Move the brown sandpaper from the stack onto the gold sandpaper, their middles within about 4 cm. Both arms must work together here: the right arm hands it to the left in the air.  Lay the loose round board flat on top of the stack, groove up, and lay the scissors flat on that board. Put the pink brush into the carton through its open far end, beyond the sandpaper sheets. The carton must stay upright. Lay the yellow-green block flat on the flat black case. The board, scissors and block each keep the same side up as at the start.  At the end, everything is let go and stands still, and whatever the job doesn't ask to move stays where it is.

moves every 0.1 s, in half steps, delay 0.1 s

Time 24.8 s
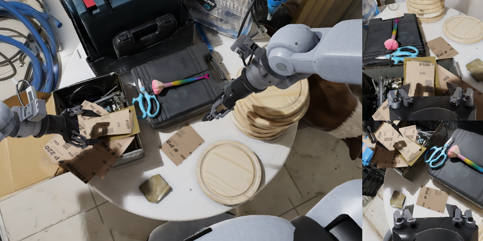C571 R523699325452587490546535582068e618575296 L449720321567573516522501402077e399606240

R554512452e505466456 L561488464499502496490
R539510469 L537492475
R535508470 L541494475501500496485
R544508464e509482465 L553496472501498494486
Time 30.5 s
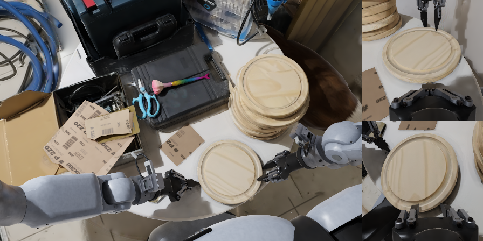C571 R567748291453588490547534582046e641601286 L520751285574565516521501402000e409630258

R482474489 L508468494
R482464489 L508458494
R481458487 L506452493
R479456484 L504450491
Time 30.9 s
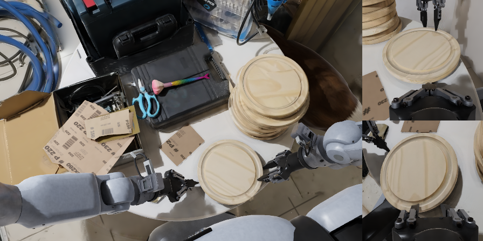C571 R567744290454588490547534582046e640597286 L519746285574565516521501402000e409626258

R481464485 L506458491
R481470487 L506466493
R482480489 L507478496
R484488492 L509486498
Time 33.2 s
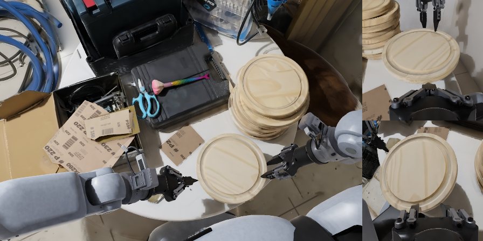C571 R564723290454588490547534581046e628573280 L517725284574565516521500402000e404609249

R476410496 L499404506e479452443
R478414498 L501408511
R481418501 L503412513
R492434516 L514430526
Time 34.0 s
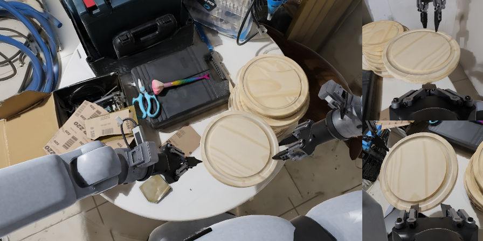C571 R567698299454588490547534582047e615554262 L520699293574565516521501402000e404594242

R511494538 L534490546
R517494546 L539492556
R514494541 L537492549e521516538
R514496541 L537492551e522520537
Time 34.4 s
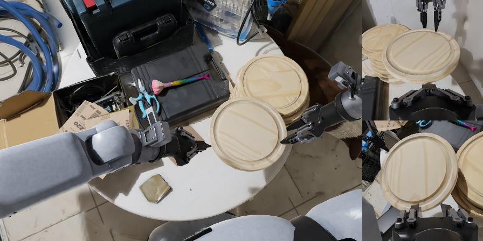C571 R572698308454588490547534581047e617557266 L525699302574565516521501402000e409595250

R520496551 L543492557
R516494543 L539490549
R516494543 L537490551
R520494551 L541492558
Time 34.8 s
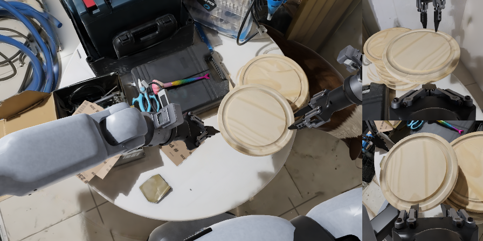C571 R579698318453588490547534581047e619560272 L532699313574565516521501402000e415598258

R515496545 L537492549
R515494545 L539490551e521530530
R520494553 L543492558e526538536
R515496545 L539490549
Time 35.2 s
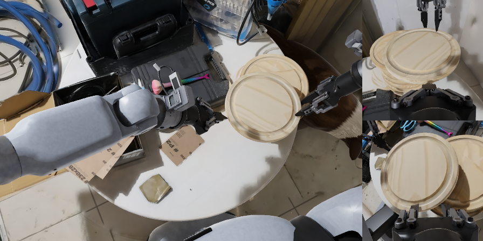C571 R585698328453588490547534581047e621564277 L538699323574566516521501402000e421602265

R515496545 L539492549
R522498553 L543494557
R514498543 L536492544e521538524
R507502537 L531500541e513548520
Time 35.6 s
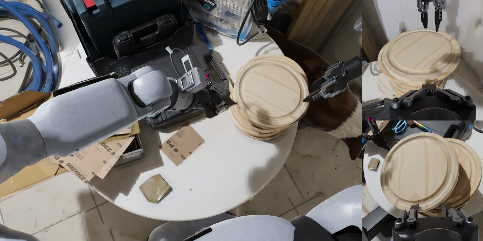C571 R592698338453588490547534581047e624569282 L545700333574566516520501402000e427607271

R509508537 L533506541
R503506528 L527504530
R499508520 L522506520
R497512520 L520512520e508542510
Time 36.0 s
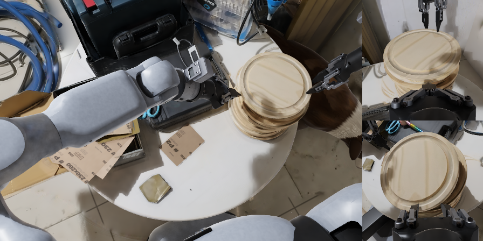C571 R595701344453588490547534581047e625574286 L548702340574565517521501402000e430614274

R496512515 L519512515e504548507
R497506512 L514508510
R498502510 L509504506
R500502508 L507504504
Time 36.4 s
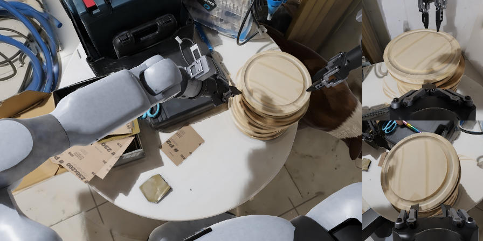C571 R597704347453588490547535581047e626577289 L550705342574565517521501402000e431620275

R502500507 L500502502e491528496
R505498505 L494504499e485530492
R507498506 L492502500
R511498505 L488506499
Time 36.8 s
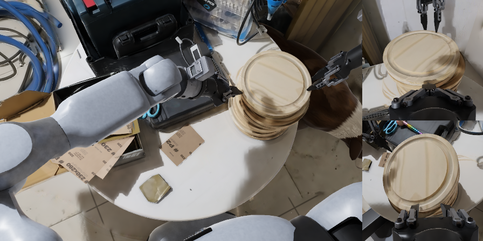C571 R597704348452587489546535582046e627579290 L550705342575564516520501402000e430624275

R513500505 L484508500
R512500503 L485508500
R508502502 L489508501e493512496
R506502501 L494506500e495512497
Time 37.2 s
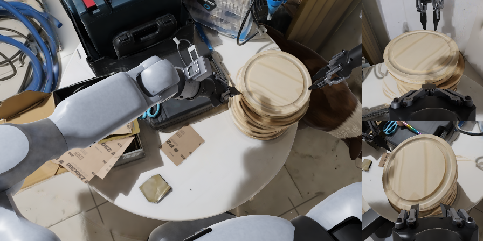C571 R598704348451587489545536582046e627579290 L549705342575564516520501402000e429624274

R506500501 L493504502
R506500501 L493506502
R506500501 L491508502
R506500501 L493506502
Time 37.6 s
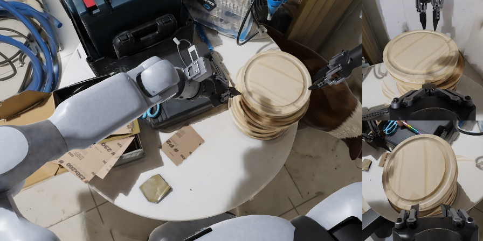C571 R598704348451587489545536582046e627579290 L549705342575564516520501402000e428625274

L495504503
hold
hold
hold
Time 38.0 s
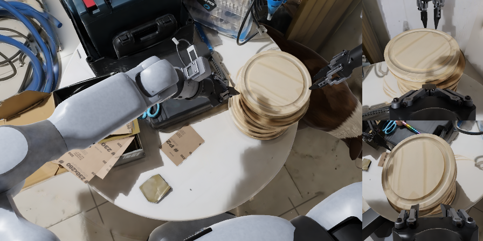C571 R599704349452587490546535582046e627579290 L548706342575564516520501402000e428625274

hold
R496486501 L485494494500500500514
R491472502502498500500 L472488489500498500506
R472464505504494501500 L455484476500496502511
R455468507504490501500 L445484463499494504506
R459476506503492503500 L460488471497496503506
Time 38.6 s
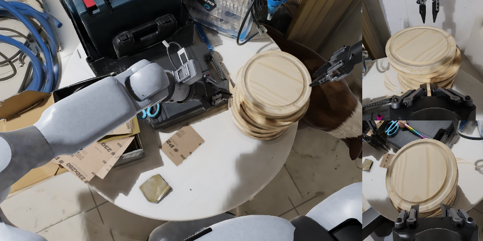C571 R596699349452587490544534583046e625576289 L541704339574565518523501403009e422623270

R453486507505490503500 L466494464497494503514e461498467
R438492509507486504500 L458496454497492505513e453498457
R426492514508482502500 L449496450497492505508
R427496512508482502500 L455496449499492504514
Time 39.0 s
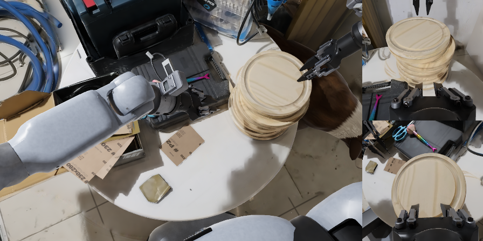C571 R586696352452587489536531588046e623575290 L531704332570568520528499404024e413621262

R425498512508484502500e494506515 L453498449499490506512
R425500512507484504500e494510517 L452502444497490505508e464468454
R449500506505488503500 L474496464497494503500e482466473
R451500506506488501500 L470500465497494505513
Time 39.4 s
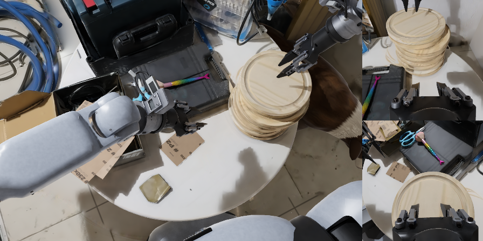C571 R572695354452587489526526593046e621575293 L521704322566571524535499406036e405618252

R437500511508486502500 L459500459499492506513
R422498513507482504500 L449502450497490505508
R451500506503488503500 L472500464497494503500e487468470
R452502508506490501500 L472500466499494504512e490462473
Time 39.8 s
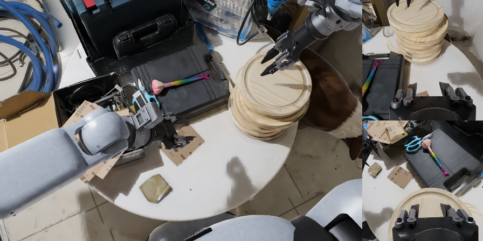C571 R561695356452587488516523596046e617576297 L513705314562574526541498409048e400614244

R439504513508486502500 L459504459499492506512
R425502512508482502500e478512528 L451506448497490505508
R454502509506490501500e492512516 L474502466497494503500
R454508509505492503500 L477512469497494503509e495476478
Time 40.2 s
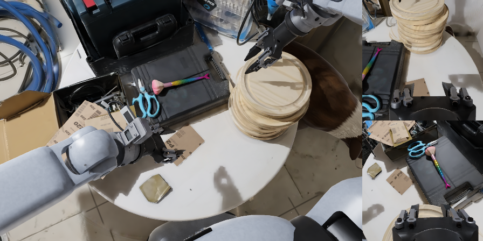C571 R550696359453587488507518598046e613577302 L504706307557577528546499411060e396610236

R441520512507486504500 L466522462499492506509e495474472
R431524511507484504500 L459528452496490507506
R437530513508486502500 L466534454497490505510
R439538511508486502500 L470544455497492505509
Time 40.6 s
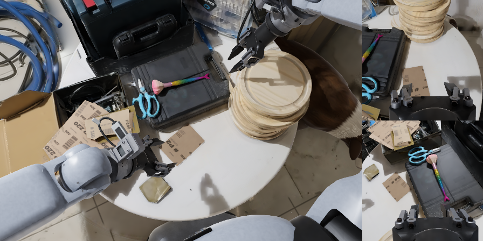C571 R538700361452587488498513599046e607579308 L497711299552580531552499414069e395607230

R437540511508484502500 L471550453497492505506e496498484
R464526505504490501500 L485530471497494503500e502486499
R463526507504492501495e481524524 L485530471497494503508
R451536512506488501495e472530530 L479540470499492506508
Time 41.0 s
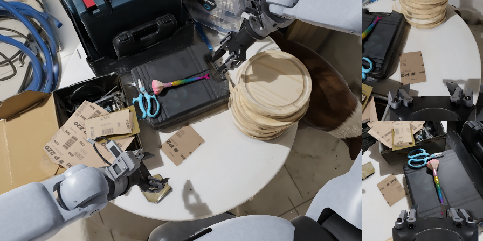C571 R529707363453587488489508599045e600583314 L492719292547582532557500417078e393608226

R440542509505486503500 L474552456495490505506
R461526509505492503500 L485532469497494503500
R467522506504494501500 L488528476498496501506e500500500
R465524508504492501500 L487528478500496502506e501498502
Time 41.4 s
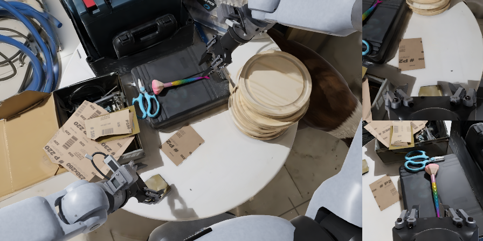C571 R520713365452587487482505598041e594588320 L487727286543584533561500421085e392611225

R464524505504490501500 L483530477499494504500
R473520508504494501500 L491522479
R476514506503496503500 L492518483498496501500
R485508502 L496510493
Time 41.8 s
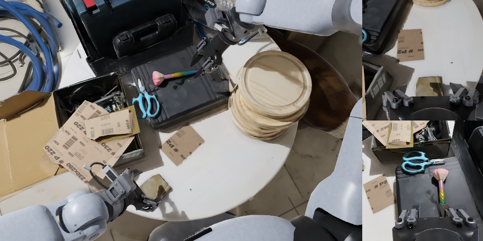C571 R514718366453587487477502597041e588591323 L484732282540585534563501423089e392611224

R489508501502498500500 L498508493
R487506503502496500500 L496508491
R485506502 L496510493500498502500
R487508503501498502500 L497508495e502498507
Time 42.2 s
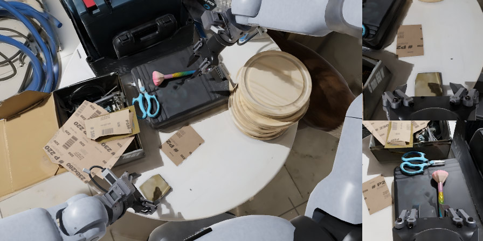C571 R512719367453587487475501597041e586592324 L483734281539586533564501423089e391612224

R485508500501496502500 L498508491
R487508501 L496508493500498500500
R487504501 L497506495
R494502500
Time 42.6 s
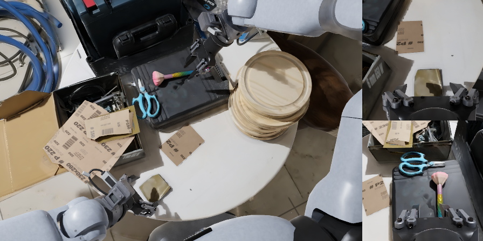C571 R510721367453587487473500596041e584594325 L482736279538586533565501424089e392613224

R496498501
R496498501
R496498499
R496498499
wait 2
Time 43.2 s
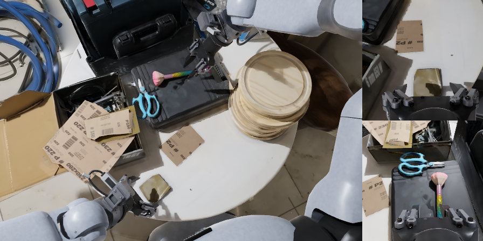C571 R509721367452587487473500596041e584594325 L482736279538586534565501424089e391613224

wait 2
R496510509
R493520519500502500500
R494532525500504498500
R494538525500506498500
R493544521
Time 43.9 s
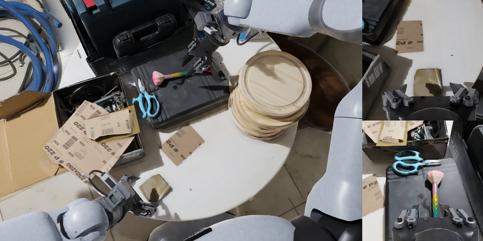C571 R508726371452587487475500597041e581598327 L482736279538586534565501424089e391613224

R496546517
R495538511
R497528505
R497518503e505516503
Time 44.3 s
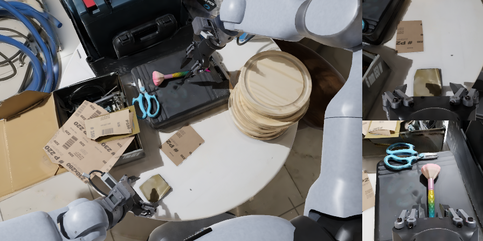C571 R507734373453587488476500597041e578605329 L482736279538586534565501424089e391613224

R500512502e508512502
R501504504
R501502504
R501500502502502500460
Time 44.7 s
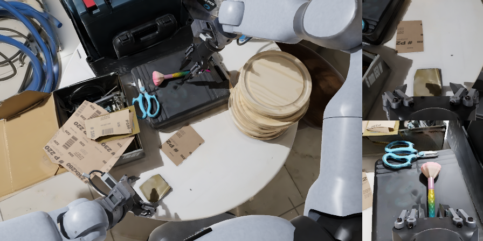C571 R506736373452587488476500597041e578607330 L482736279538586534565501424089e391613224

R501500502502502500460
R502500500500500500472
R503500503500500500492
R501500502500500500492
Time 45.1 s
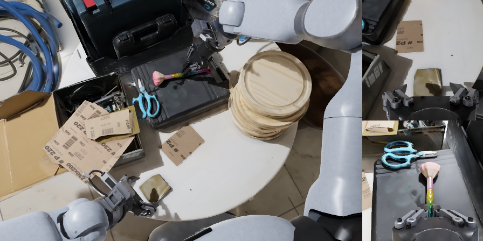C571 R506736373452587489476500597009e578607330 L482736279538586534565501424089e391613224

R500500498500500500492
R499490498
R498480500
R494462500
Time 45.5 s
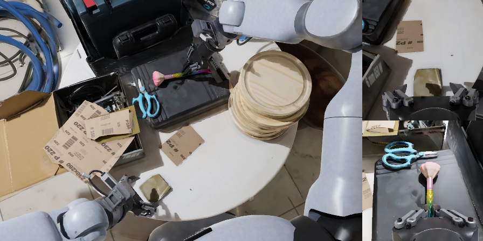C571 R506735373452587488476500597009e579606329 L482736279538586534565501424089e391613224

R490450498
R486442497
R486440497
R488450497
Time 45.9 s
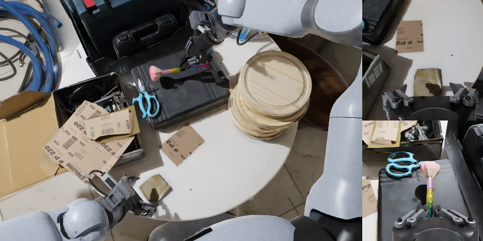C571 R504725373452587489476500597009e580600328 L482736279538586534565501424089e391613224

R490460498
R495480497
R498492500
hold
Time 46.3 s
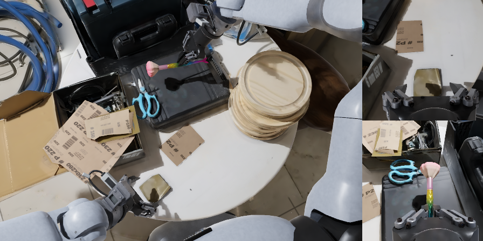C571 R503719373452587489476499597009e581596326 L482736279538586534565501424089e391613224

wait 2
R481498493
R462498488500500502492
R438496482499498504492
R431496480499500504492
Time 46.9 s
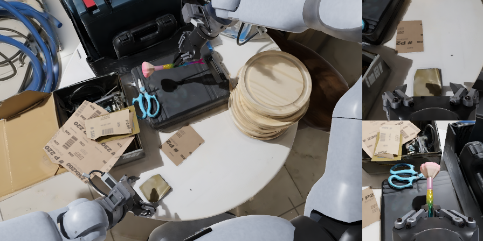C571 R498718371451587488477500597009e578596326 L482736279538586534565501424089e391613224

R434496483
R435496481499500504492
R431498478499500504492e478516507
R429496480499498504492e476518506
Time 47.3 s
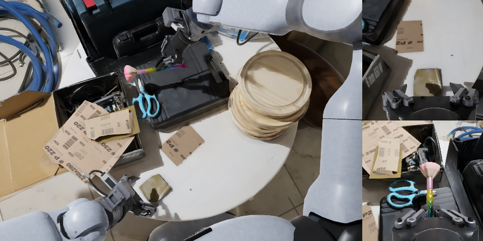C571 R484717367449585488477500597009e572597327 L482736279538586534565501424089e391613224

R446494486
R447496489501500504492
R439498488
R427496479499500504492
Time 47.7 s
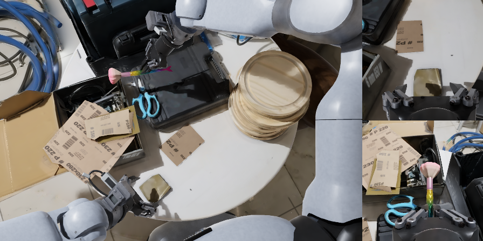C571 R473717364447584488477500597009e568599328 L482736279538586534565501424089e391613224

R448496487
R451498490499500504492
R439496487
R424494481501500504492
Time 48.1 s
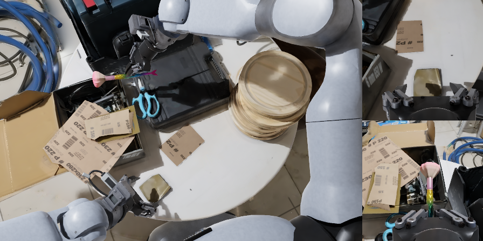C571 R461716361445583487477500597009e562601329 L482736279538586534565501424089e391613224

R447494489e483522504
R452498488500500502492e486526505
R438496486499500504492
R423494480499498506492
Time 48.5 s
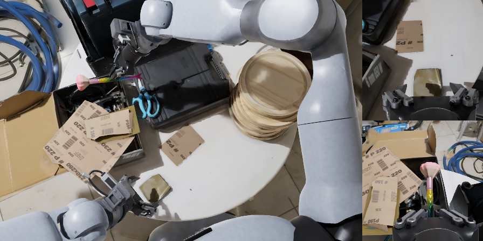C571 R449715358444582487477500597009e556605329 L482736279538586534565501424089e391613224

R449498489
R455510491
R443518488501502502492e472544503
R452514486e484542504
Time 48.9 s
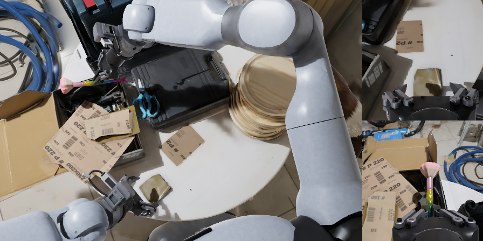C571 R439715356442580487477500597009e550608328 L482736279538586534565501424089e391613224

R471530491
R480550499500500502492
R487570495
R498568500e495562503
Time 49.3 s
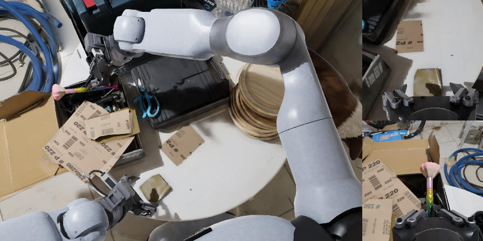C571 R432722353441579487477499597009e546616329 L482736279538586534565501424089e391613224

R501550504e503550503
R498536501
R497530503
R496530499
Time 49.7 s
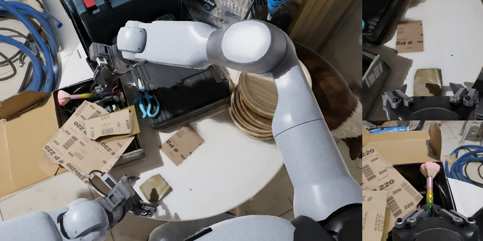C571 R432734353441579486477500597009e545626329 L482736279538586534565501424089e391613224

R498526500
R500522500
R500514498e504520501
R498510500e506518501
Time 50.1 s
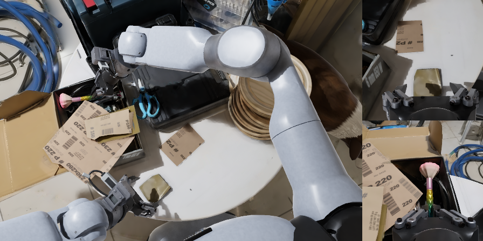C571 R432738353441580487477499597009e544630329 L482736279538586534565501424089e391613224

R496508499
R500512500
R498514500
R498514500
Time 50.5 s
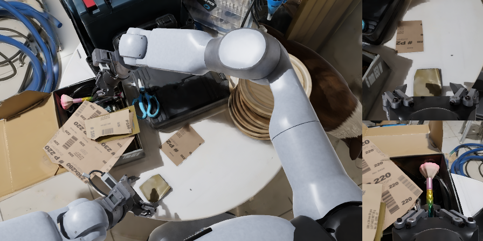C571 R431740354441579487477499597009e544633329 L482736279538586534565501424089e391613224

R499508498500500500516
R500504500500500500516
R500502500500500500512
hold
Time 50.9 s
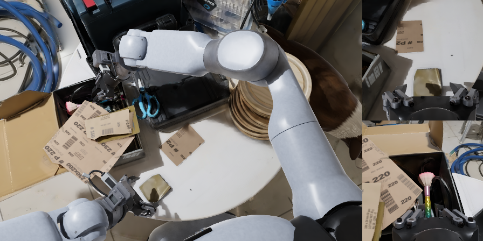C571 R431741354441579486477500597022e544634329 L482736279538586534565501424089e391613224

hold
hold
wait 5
R502482500
R506462501
